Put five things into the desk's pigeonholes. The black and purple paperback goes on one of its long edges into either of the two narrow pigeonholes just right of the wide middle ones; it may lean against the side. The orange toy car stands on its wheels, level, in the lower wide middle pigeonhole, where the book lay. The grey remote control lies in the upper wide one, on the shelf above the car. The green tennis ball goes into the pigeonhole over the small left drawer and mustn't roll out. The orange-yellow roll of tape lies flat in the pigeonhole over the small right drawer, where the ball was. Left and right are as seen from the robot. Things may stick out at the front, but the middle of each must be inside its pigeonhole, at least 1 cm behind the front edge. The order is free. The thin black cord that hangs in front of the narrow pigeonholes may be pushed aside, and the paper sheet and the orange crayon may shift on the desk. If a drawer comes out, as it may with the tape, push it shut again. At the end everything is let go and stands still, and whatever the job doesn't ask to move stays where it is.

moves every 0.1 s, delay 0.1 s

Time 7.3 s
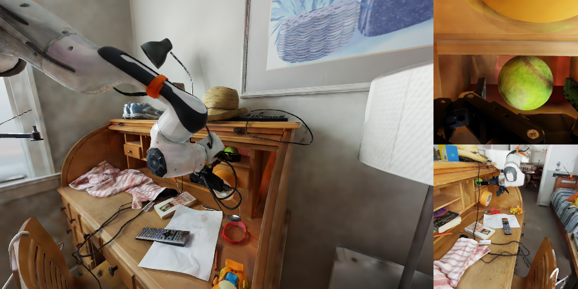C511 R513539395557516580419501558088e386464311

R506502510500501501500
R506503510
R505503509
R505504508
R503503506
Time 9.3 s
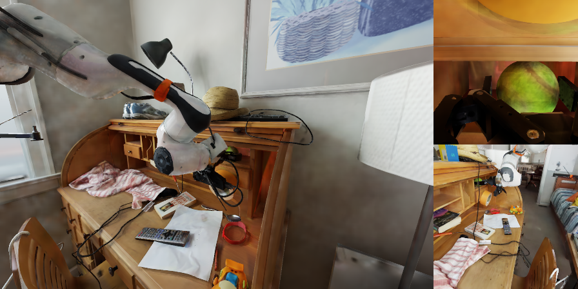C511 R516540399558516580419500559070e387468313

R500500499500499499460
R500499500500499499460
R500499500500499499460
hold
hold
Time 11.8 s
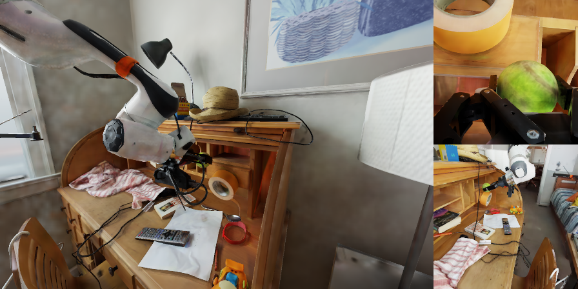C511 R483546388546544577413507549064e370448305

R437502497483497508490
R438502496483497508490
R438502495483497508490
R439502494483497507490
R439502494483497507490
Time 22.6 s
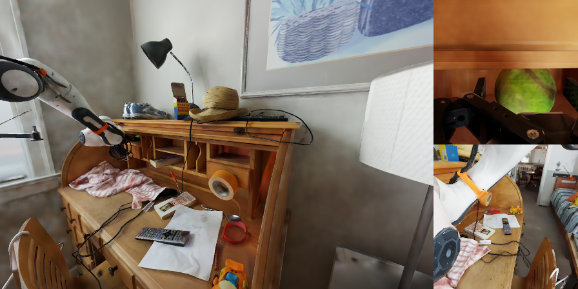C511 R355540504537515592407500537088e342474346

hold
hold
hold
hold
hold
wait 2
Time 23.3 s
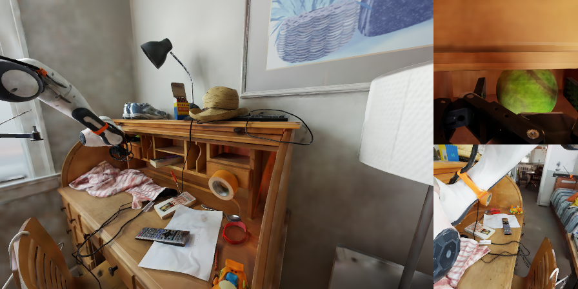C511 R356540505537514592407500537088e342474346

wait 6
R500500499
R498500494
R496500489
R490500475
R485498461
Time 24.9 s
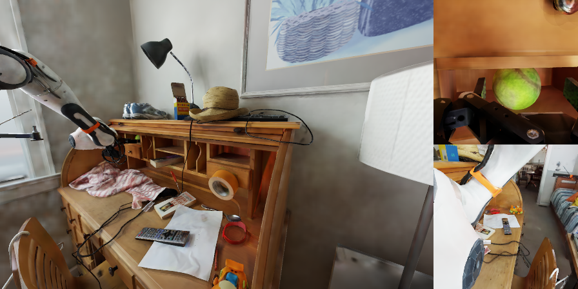C511 R350541494537513592407499537088e340466341

R496496444496504494500
R505501441494507490500e497466468
R513505438492510487500e497469470
R514504448492510488500
R519505449490511487500
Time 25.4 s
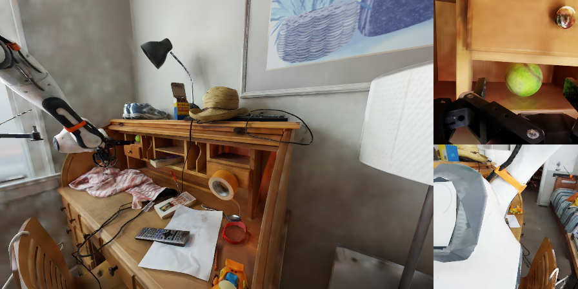C511 R350543480542513590409508541088e338458335

R523506450489512485500
R521504456490511486500
R522506454489511485500
R523507452488512484500
R519505457489511486500
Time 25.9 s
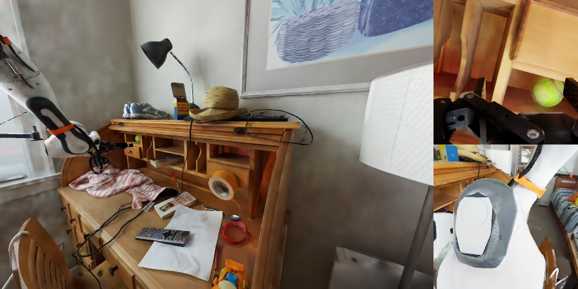C511 R358547467555513583418526551088e337454331

R521506455488512485500
R522507454486513484500
R525508454484514482478
R525509455482515482478
R523509461480515483480
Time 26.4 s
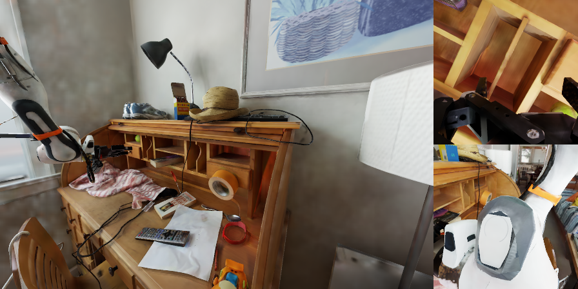C511 R367551454569511572433547557080e335453330

R521510466479516485491
R519510474478516486500
R517513480477516487500
R516515486476516488500
R516516492475517489500
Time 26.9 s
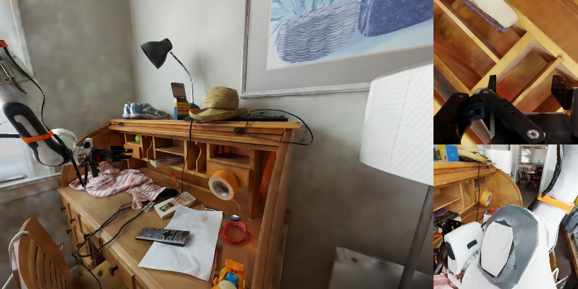C511 R375553444582511556454571554066e334454331

R515517495475517490500
R515518497475517490500
R514519498475517491500
R514519497475517491500
R514519497475518491500
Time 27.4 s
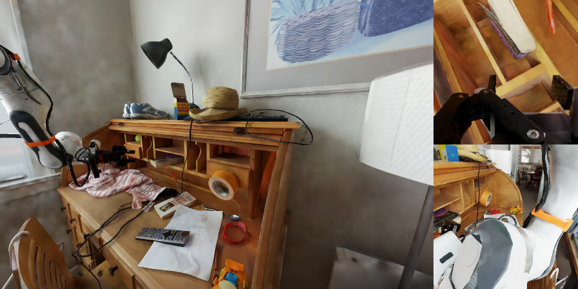C511 R381556442593510536475588540066e333461338

R514519497475518491500
R509517499481514495500
R508516499483513496500
R507515498483512496500
R507513497483512496500
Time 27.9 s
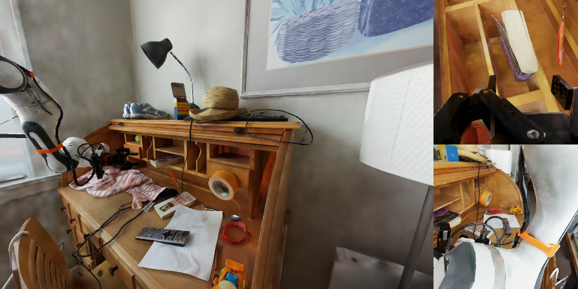C511 R386560441598505520491597522066e332470345

R504512498487510498500
R504512498488510498500
R504512497487510498500
R505511496487510498500
R504511496488510499500
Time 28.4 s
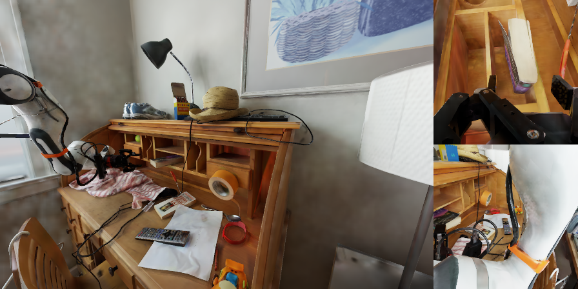C511 R388562440599500510499599511066e331477349

R503511496489509500500
R501510497492507501500
R499509497494506502500
R498507497495505503500
R498506496495505503500
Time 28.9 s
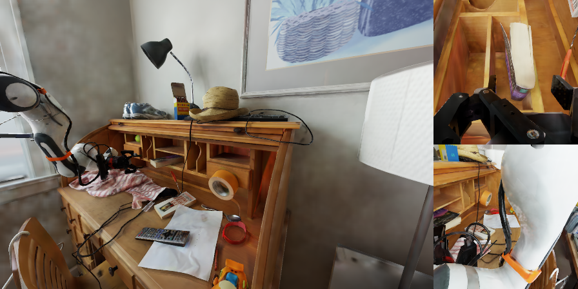C511 R390563440600497506503600504066e330482351

R498506496495504503500
R498506495496504503500
R498506497497503502500
R499504498498502502500
R499503499
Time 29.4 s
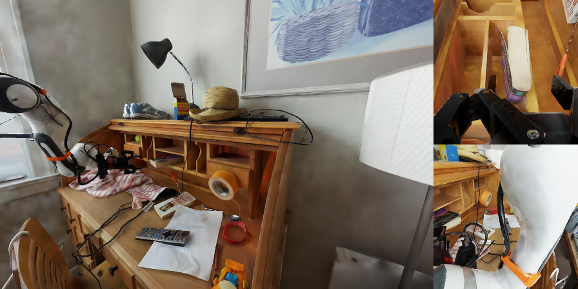C511 R389564439600499503501600501066e330483351

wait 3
R505500500
R509500500500501500500
R521500501
R533500502500503500500
R540501504500503500500
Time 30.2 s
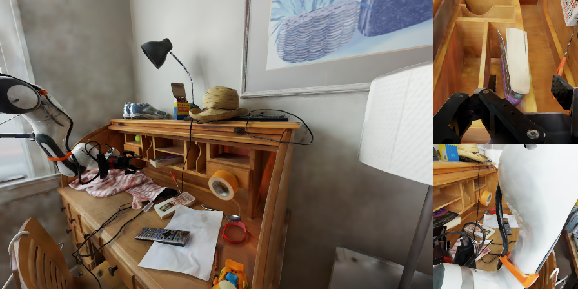C511 R391564439600499501501600500066e331483351

R540503507
R531504508
R524504510
R519503512
R516502512
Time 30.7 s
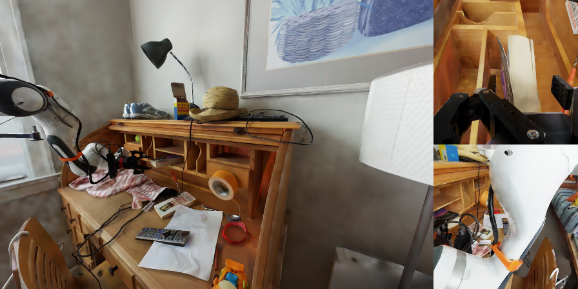C511 R403564439600499495501600500066e335485352

R514501512500497500500
R513501511
R513501511500497500500
R514502511500496500500
R513502510500496500500
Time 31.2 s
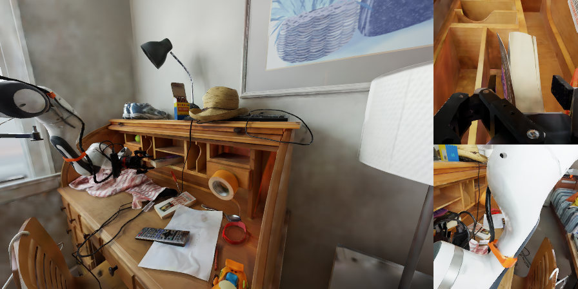C511 R407564440600499495501600500066e336487353

R513502510500496500500
R512502510500496500500
R509501509500496500500
R507501509500496500500
R505501508500496500500
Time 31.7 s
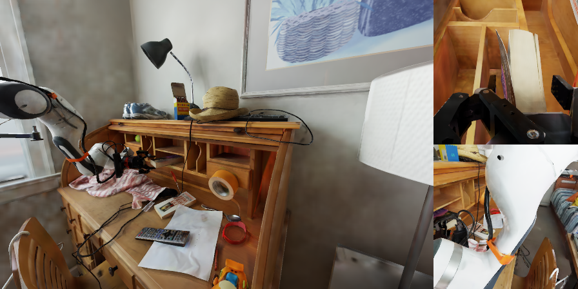C511 R409565440600499495501600500066e337488353

R505501508500496501500
R505501508500496500500
R505501506
R504501503
R501501501
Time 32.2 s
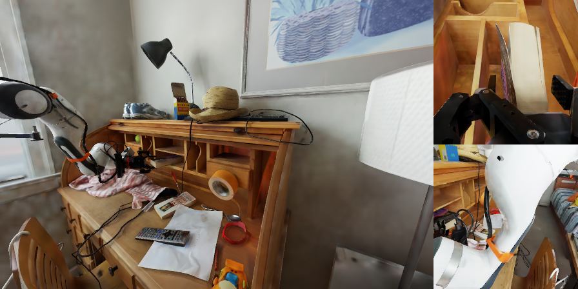C511 R410565442600499497501600500066e338488353

hold
hold
hold
hold
hold
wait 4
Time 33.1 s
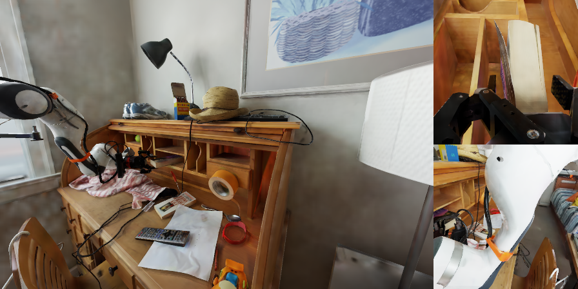C511 R411565443600499498501600500066e338488353

hold
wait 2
R500499498500501500460
R500499499500501500460
R500499499500501500460
R500499499500501500460
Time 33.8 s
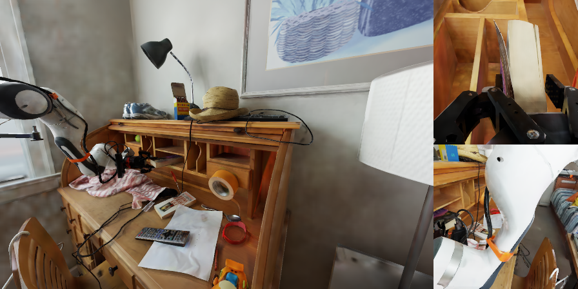C511 R410565443600499498501600500048e338488353

R500499499500501500460
R500499499500501500468
R500499499500501500470
R500499499500501500470
R500499499500501500470
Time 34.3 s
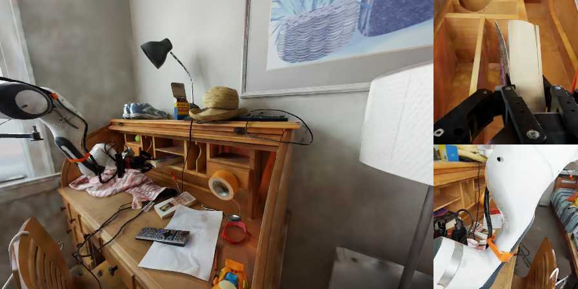C511 R410565443600499498501600500030e338488353

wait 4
R499499497
R496498494
R488497485
R481496477
R473495467
R468493460
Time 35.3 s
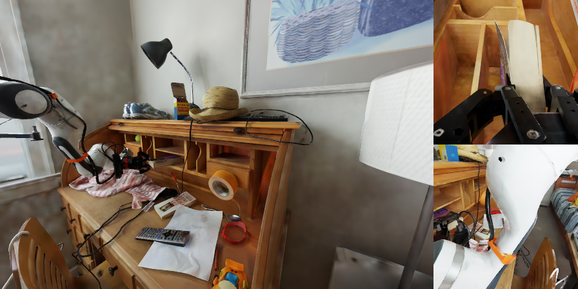C511 R408565440600499496501600499030e337486352

R473492465
R472491462
R473489460501498501490
R479489465
R482488465504497502490
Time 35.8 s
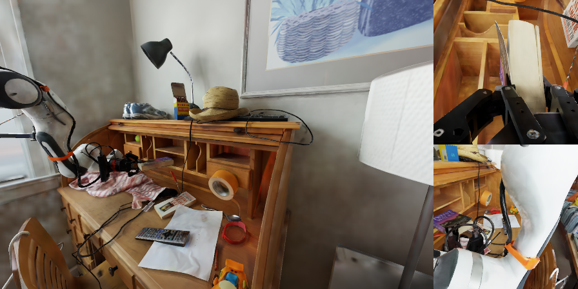C511 R397565429600499496501600498030e334479349

R484486465506497504490
R491485466511497507490
R497484468514497510490
R507485474518496514490
R515485477521495517490
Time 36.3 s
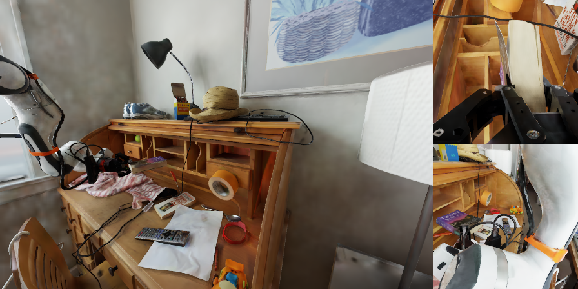C511 R392563419600505497496600507030e334469343

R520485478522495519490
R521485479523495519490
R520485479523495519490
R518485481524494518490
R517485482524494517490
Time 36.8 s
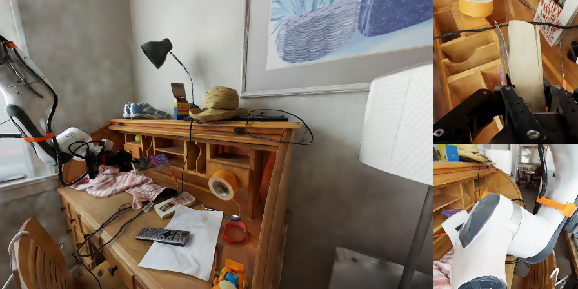C511 R400560415596526504474591532029e339454331

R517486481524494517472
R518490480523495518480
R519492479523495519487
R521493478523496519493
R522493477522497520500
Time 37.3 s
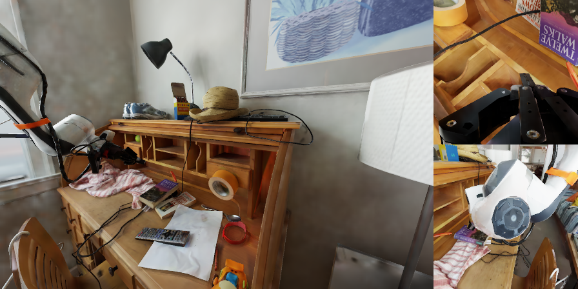C511 R409555411589543517456571555001e343444316

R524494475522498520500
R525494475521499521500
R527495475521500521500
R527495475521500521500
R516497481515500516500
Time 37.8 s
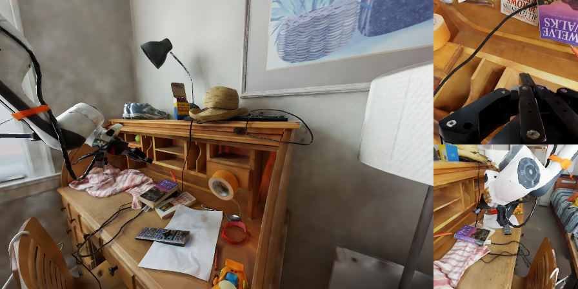C511 R421553405577556530442542570001e346439304

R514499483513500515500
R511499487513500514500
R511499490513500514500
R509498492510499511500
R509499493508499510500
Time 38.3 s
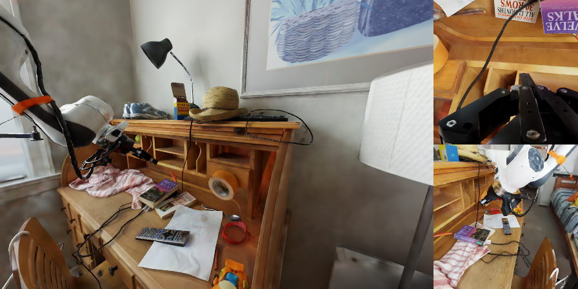C511 R429552399568562538439520576001e349438300

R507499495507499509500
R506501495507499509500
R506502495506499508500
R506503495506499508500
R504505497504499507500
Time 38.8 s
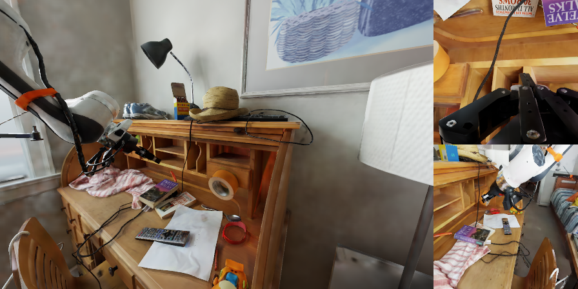C511 R433550397564563543438509578001e351438298

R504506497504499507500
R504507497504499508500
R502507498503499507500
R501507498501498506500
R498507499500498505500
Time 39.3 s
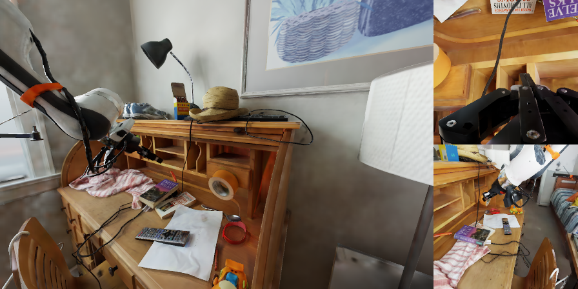C511 R436549396562564546438503579001e352438298

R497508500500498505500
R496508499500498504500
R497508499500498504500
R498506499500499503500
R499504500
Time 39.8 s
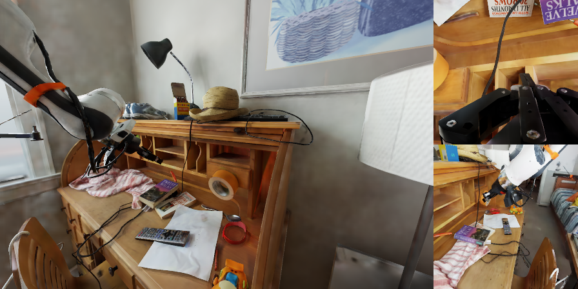C511 R435550396560565547437501578001e353439299

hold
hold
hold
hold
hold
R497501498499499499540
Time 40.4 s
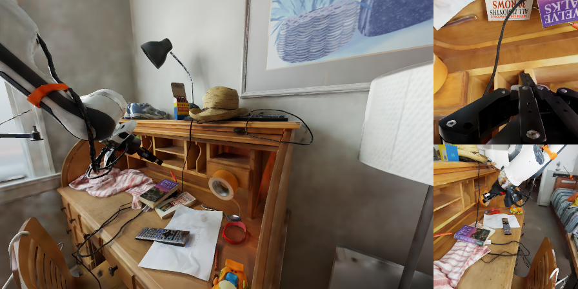C511 R435551396558566547437500578001e353439300

R495503497497498497540
R488510493494496493540
R481516490490494489540
R474523485486491485540
R468525481483490481532
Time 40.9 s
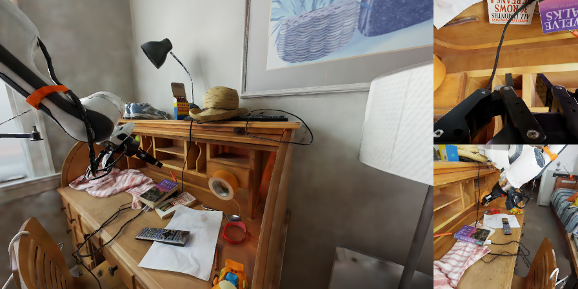C511 R433554395559566546434507575037e353439300

R466525478482489479522
R465523476482489478513
R466520475482488478500
R469518476481488477500
R472517479481488477500
